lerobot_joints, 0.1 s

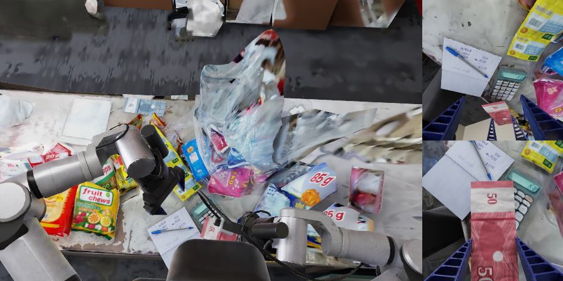R joints -50 -71 48 -147 -70 67 -81, 237 -76 80, 12 49 -87, 97 -24 1, 64. L joints -93 69 -76 -107 114 75 -27, 319 106 136, -14 -22 -97, 85 -52 0, 84. Camera 71 -12 1100, 42 1 -91, 5 -100 1
{"right_j1.pos": -50.3, "right_j2.pos": -70.9, "right_j3.pos": 48.4, "right_j4.pos": -147.1, "right_j5.pos": -70.0, "right_j6.pos": 67.4, "right_j7.pos": -81.0, "right_grip.pos": 62, "left_j1.pos": -93.3, "left_j2.pos": 68.6, "left_j3.pos": -75.8, "left_j4.pos": -106.6, "left_j5.pos": 114.4, "left_j6.pos": 75.3, "left_j7.pos": -26.8, "left_grip.pos": 81}

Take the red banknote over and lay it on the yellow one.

{"right_j1.pos": -43.5, "right_j2.pos": -80.6, "right_j3.pos": 45.0, "right_j4.pos": -146.9, "right_j5.pos": -77.8, "right_j6.pos": 60.4, "right_j7.pos": -96.9, "right_grip.pos": 52, "left_j1.pos": -92.7, "left_j2.pos": 72.5, "left_j3.pos": -75.2, "left_j4.pos": -106.9, "left_j5.pos": 116.0, "left_j6.pos": 76.9, "left_j7.pos": -23.4, "left_grip.pos": 82}
